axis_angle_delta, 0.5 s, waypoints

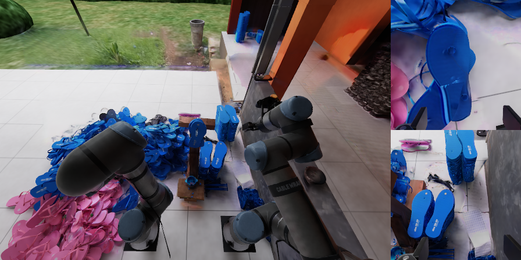R 375 -301 646, 48 2 -88, 3 -100 -1, 88. L 277 421 194, -17 -15 -97, -11 -98 17, 87. Camera -112 -6 1205, 65 -1 -76, 1 -100 2

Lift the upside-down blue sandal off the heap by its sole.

left position: -1.5 1.6 -7.0; rotation: -0.24 0.95 -0.20 5.8
